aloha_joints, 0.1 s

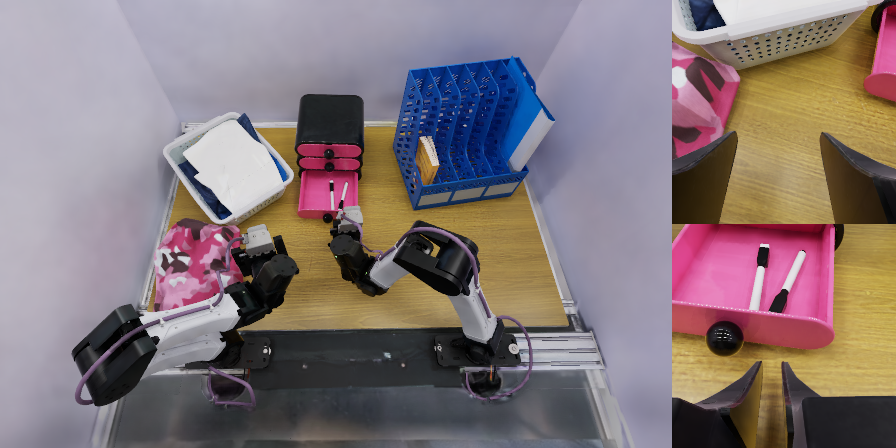R joints 58 123 48 56 50 14, 343 18 39, 97 11 -21, 11 -99 0, 15. L joints -51 56 12 12 -63 -33, 248 230 103, 93 27 -24, 29 -96 4, 68. Camera -170 42 962, 49 0 -87, -1 -100 0
[-0.898, 0.983, 0.201, 0.209, -1.108, -0.568, 0.81, 1.018, 2.138, 0.842, 0.974, 0.879, 0.249, 0.18]

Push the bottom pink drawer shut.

[-0.898, 0.983, 0.201, 0.209, -1.108, -0.568, 0.81, 1.012, 2.140, 0.855, 0.967, 0.867, 0.246, 0.17]
